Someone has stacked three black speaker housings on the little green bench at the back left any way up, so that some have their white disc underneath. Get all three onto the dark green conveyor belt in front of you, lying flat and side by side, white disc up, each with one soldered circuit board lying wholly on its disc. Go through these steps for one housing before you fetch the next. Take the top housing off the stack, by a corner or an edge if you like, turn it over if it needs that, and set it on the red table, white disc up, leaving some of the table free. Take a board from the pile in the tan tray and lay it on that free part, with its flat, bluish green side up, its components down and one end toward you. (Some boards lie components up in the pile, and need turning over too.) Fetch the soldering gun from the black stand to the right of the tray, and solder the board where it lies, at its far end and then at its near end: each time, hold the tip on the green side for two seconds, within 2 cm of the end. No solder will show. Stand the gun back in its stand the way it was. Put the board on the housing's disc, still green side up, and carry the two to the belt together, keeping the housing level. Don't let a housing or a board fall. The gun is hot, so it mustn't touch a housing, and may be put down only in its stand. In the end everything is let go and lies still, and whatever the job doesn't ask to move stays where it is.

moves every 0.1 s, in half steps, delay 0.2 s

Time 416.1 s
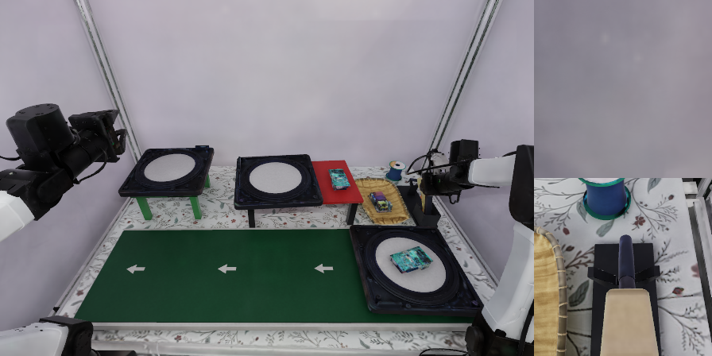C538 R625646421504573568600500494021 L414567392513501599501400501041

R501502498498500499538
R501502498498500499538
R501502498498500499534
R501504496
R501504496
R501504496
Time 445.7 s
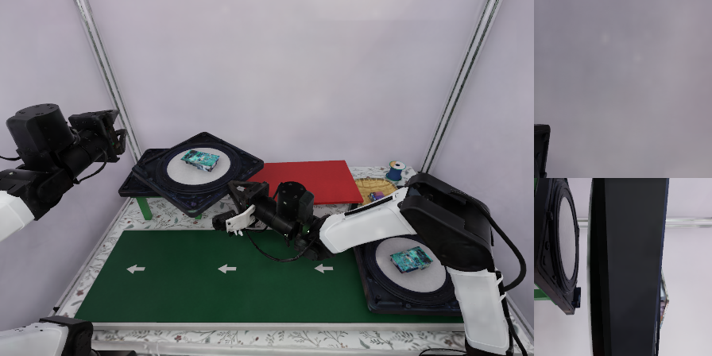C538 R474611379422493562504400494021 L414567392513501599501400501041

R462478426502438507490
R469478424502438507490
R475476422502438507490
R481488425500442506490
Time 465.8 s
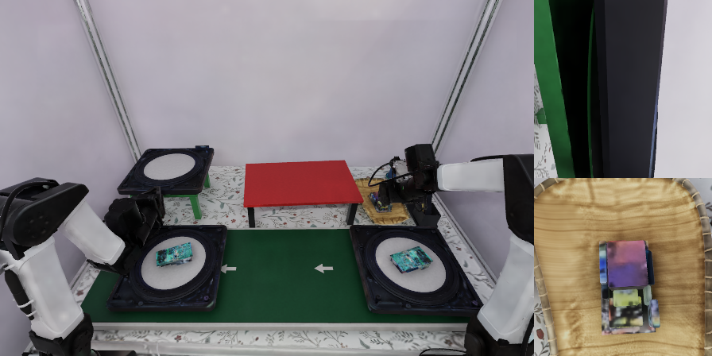C538 R595647412499579562600500502075 L415631405504503600501400502020

L500360500535500494490
L503358503536500492490
L524362503536500492490
L544364501536500492490
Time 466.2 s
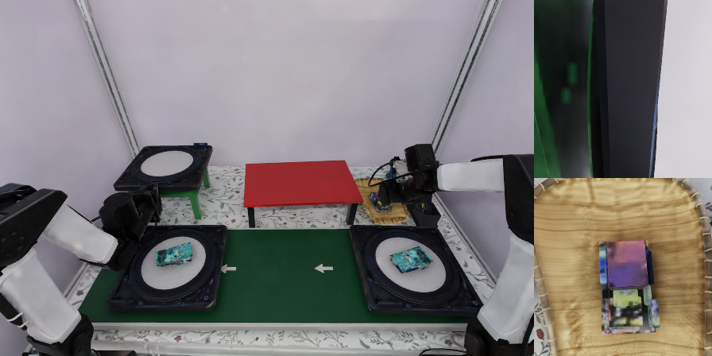C538 R595647412499579562600500502075 L415626404504504600502400504020

L570376496536500492490
L586388490534500491490
L591396490533498489490
L584400490533494487490
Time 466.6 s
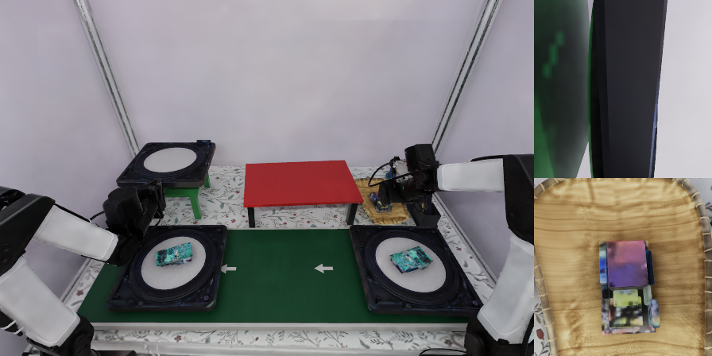C538 R595647412499579562600500502075 L421622404504505600503400504020

L577406494532490484490
L575414495528488483490
L575418493526488483490
L575416493527488481490
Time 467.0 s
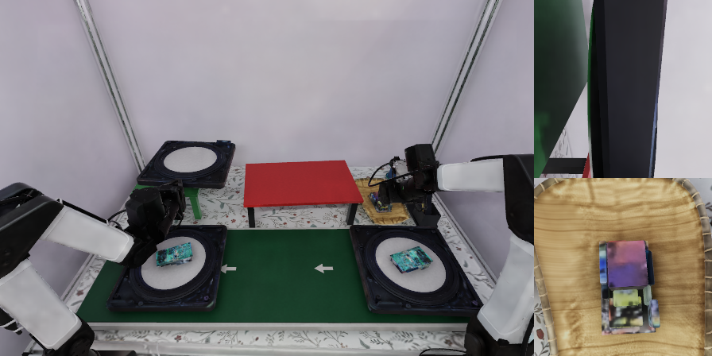C538 R595647412499579562600500502075 L436621401508504600506400504020

L578420492525488480490
L578426492523490480490
L578432490520490481490
L580434491518490480490
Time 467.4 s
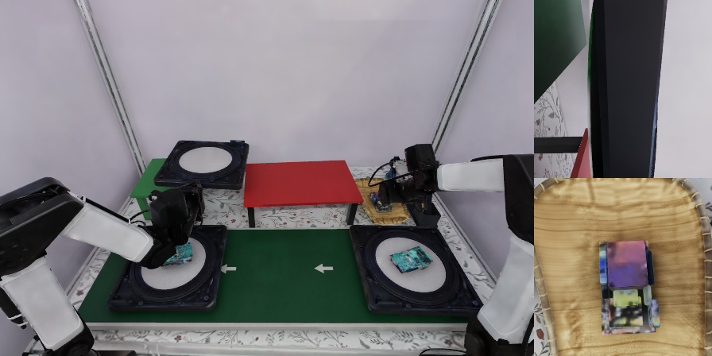C538 R595647412499579562600500502075 L449621399506503600507400503020

L581438489518490480490
L581442489516490480490
L579448486514492481490
L577450486513492483490
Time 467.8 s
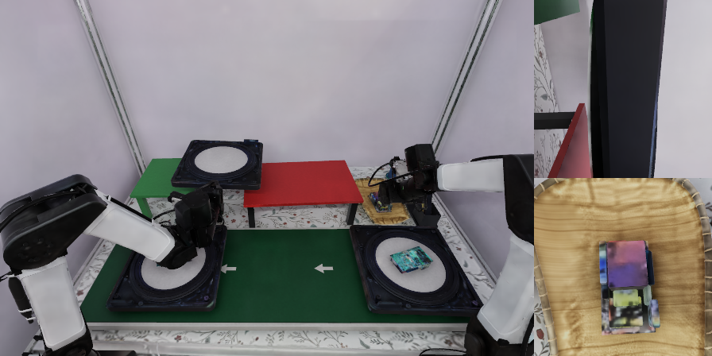C538 R595647412499579562600500502075 L462621398505502600506400501020

L577452486511492483490
L577456486511492484490
L577460486511494484490
L575462485508494486490
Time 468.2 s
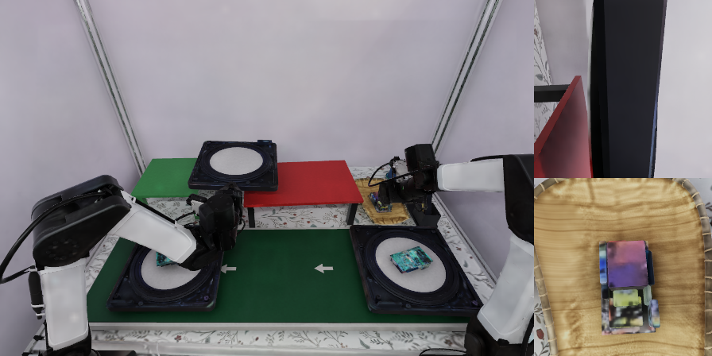C538 R595647412499579562600500502075 L475621396504501600506400501020

L575464485508494488490
L576464483508494488490
L576466483508494488490
L577470481507496490490
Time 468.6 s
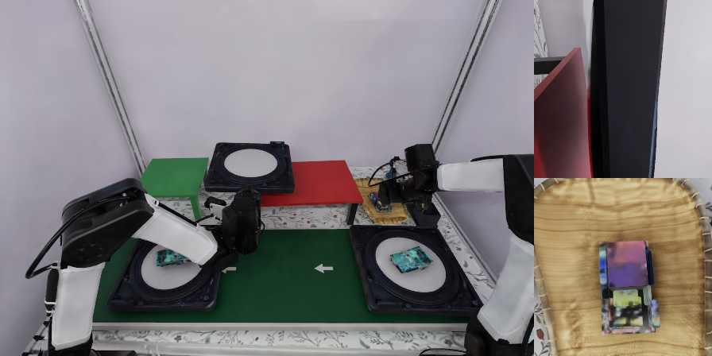C538 R595647412499579562600500502075 L486622395503500600506400500020

L577472481505496489490
L577472481505496491490
L573476480505496491490
L568482481505496491490
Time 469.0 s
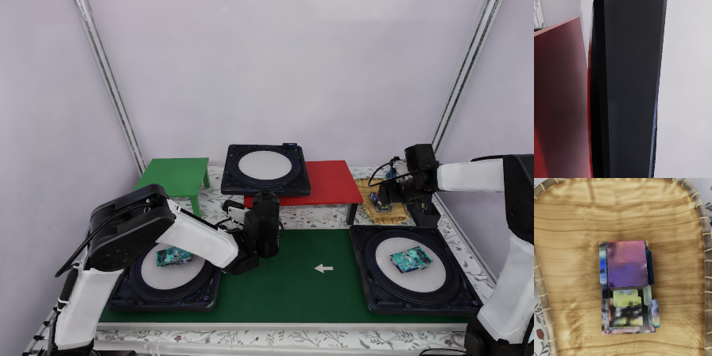C538 R595647412499579562600500502075 L498624393502500600507400500020

L549494483505496491490
L533502487503496490490
L516504490503496490490
L511498491506496487490
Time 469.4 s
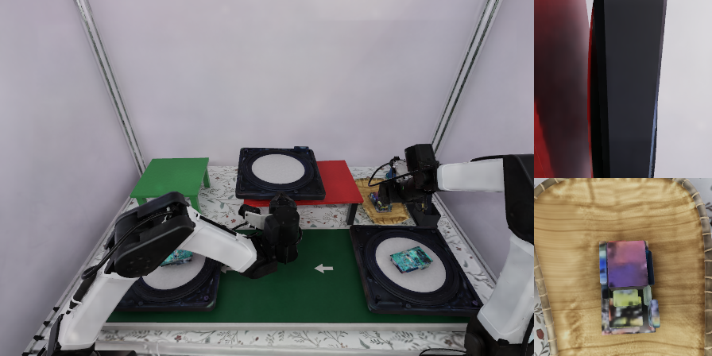C538 R595647412499579562600500502075 L507628391502500600508400500020

L511490491507498483490
L511494491506498485490
L509494492505498489490
L509492492505498491490
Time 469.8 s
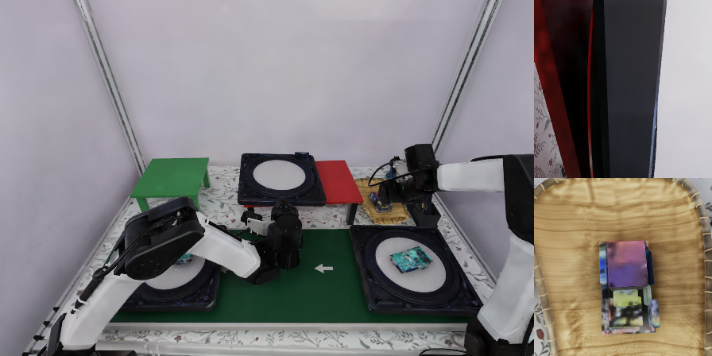C538 R595647412499579562600500502075 L507632391501500600507400500020

L509494492502500492490
L511498491
L511502491
L511508491
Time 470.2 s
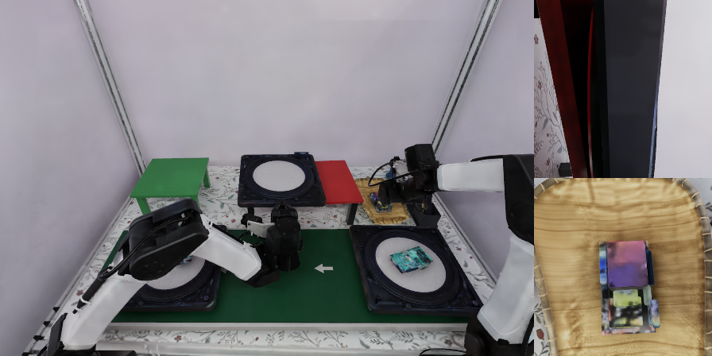C538 R595647412499579562600500502075 L507633391501499600504400499020

L511506491
L511504491
L511502491
L511502491
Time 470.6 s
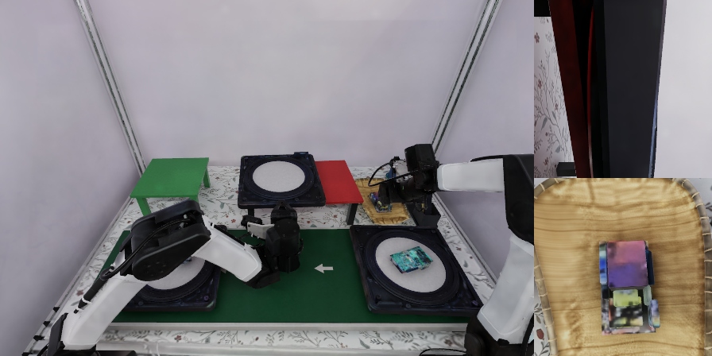C538 R595647412499579562600500502075 L507634391500498600502400498020

L509502492
L507502496
L506502495
L506500495
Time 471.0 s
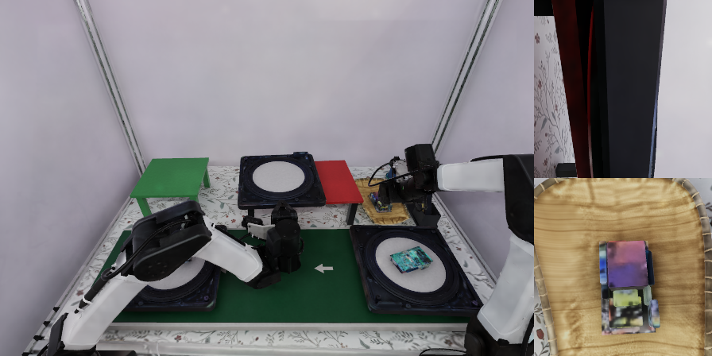C538 R595647412499579562600500502075 L507634391499498600501400498020

L505500497
L505500497
L505500497
L505500497
L505500497
L505500497
L505500497
L502502499
hold
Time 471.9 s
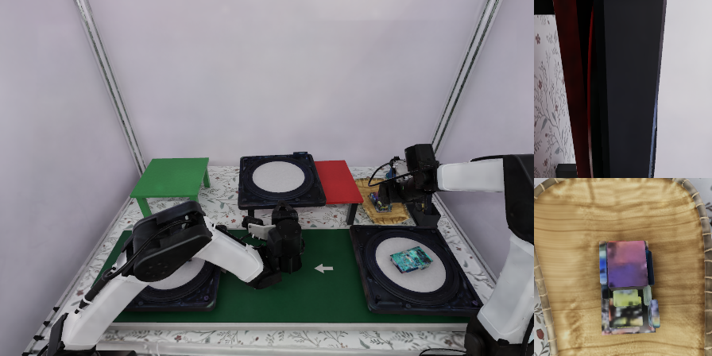C538 R595647412499579562600500502075 L508634390499498600501400498020

hold
R500508508500498500500 L502500499499502502522
R501514517 L502500499499500502522
R503520526500494500500 L502500501499500502520
R503530532500494500500 L494500505
R502542530498494501500 L489500509
R500546527496496501500 L489500507
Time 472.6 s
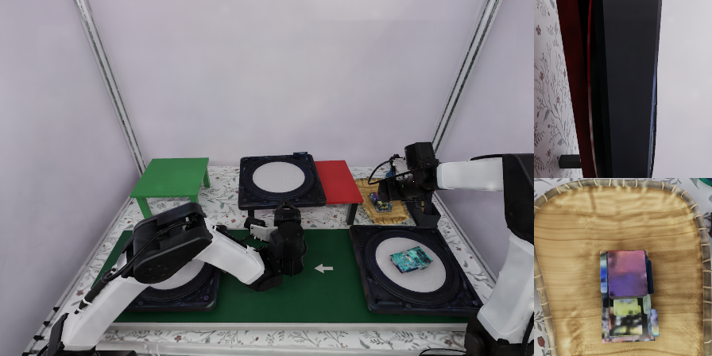C538 R595646414499578563600499503075 L510634389502498600502400498041

R498542527 L489500507
R498538527 L492500506
R497538524 L492500506
R498542522 L492500506
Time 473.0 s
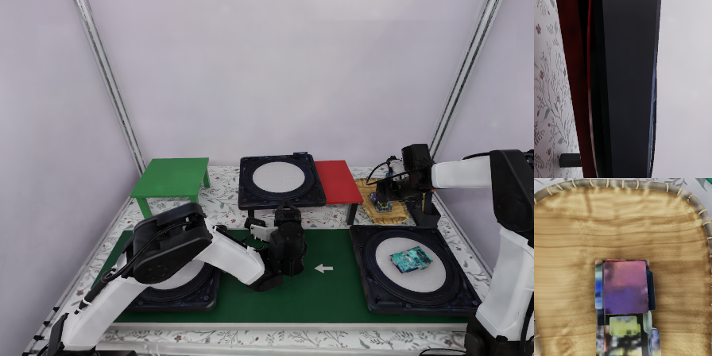C538 R595650417498578562600499504075 L510634389502498600503400498041

R498544522 L492500506
R498546522 L493502504
R496546520 L495502503
R497544518
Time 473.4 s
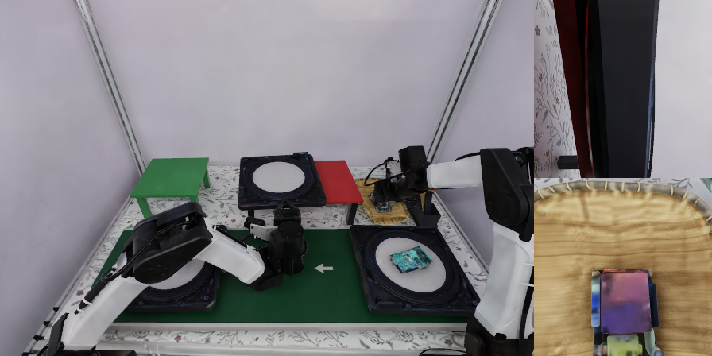C538 R595654421498578562600499504075 L509634389501498600502400498041

R495540515
R497532511
R497532510
R497532510
